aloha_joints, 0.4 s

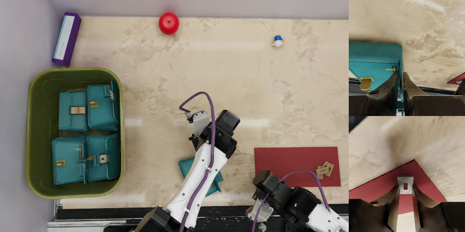R joints 48 88 42 -43 1 -98, 179 -159 16, 0 -1 -100, 55 84 -1, 22. L joints -37 118 89 -64 4 -57, 259 59 61, -9 -2 -100, 34 -94 -1, 3. Camera 307 199 870, 12 -4 -99, -1 -100 4
[-0.647, 2.051, 1.550, -1.114, 0.062, -0.992, 0.03, 0.844, 1.544, 0.727, -0.754, 0.013, -1.719, 0.25]

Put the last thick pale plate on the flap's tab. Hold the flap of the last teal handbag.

[-0.588, 2.009, 1.517, -1.109, 0.082, -0.730, 0.00, 0.840, 1.404, 0.818, -0.876, -0.040, -1.592, 0.00]
